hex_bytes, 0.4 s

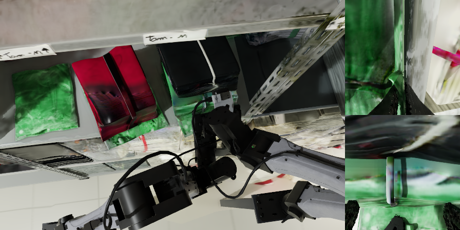R 110 735 257, -28 66 69, 96 12 27, 94. L 101 813 233, -2 22 98, 8 97 -22, 10. Camera 824, 0 95 32, 100 0 0

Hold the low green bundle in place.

8378048018008008000007FC7E87D281B7D17F0FFF
